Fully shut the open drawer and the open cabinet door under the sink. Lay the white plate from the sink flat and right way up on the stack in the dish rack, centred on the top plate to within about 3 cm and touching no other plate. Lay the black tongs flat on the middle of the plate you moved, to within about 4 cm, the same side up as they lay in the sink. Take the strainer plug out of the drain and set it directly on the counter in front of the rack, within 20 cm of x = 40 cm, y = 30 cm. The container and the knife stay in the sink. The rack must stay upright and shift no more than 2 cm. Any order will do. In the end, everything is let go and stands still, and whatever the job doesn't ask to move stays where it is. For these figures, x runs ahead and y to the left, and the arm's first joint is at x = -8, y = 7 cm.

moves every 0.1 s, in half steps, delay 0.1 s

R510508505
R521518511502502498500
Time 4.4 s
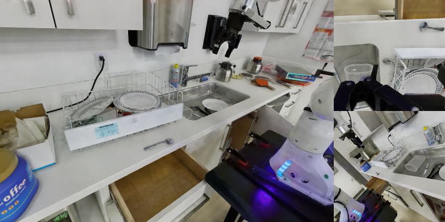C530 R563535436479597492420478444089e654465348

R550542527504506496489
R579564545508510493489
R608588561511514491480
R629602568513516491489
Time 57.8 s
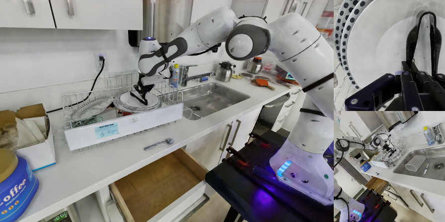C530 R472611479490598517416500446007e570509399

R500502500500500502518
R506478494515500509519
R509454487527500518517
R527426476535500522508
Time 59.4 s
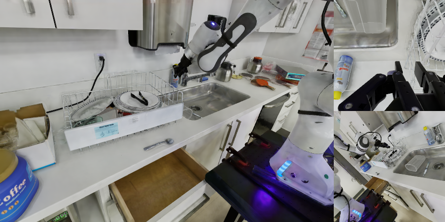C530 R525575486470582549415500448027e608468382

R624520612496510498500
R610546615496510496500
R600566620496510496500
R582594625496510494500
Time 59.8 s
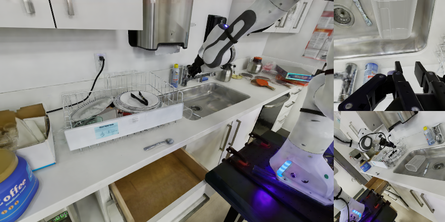C530 R547580500474585547411498454027e613469389

R567614634496510494500
R549634639496508494500
R537648642496508496500
R531656642496508496500
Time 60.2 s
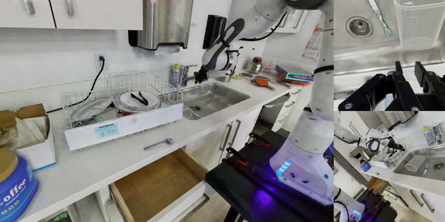C530 R561595514480588543409499459027e611475402

R529660642496508498500
R531660644498508498500
R531660644498510498500
R533662644498510498500
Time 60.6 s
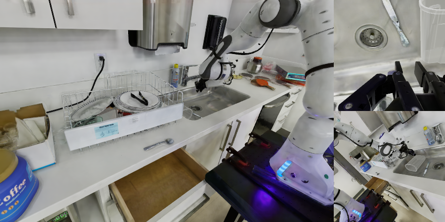C530 R569617529484590540407500464027e608490420

R533664642496508498500
R529654632494506500500
R526644627496506500500
R517612605498504500504
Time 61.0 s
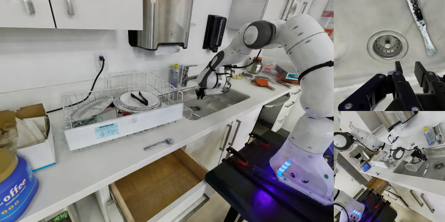C530 R577639544488592538405500469027e607510434

R508584586
R496554560
R491530543
R492518531
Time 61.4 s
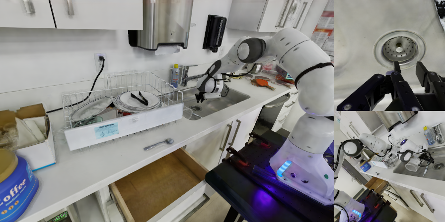C530 R580650553488592537404500471031e608524439

R494514524
R495514520
R497516516
R499514516
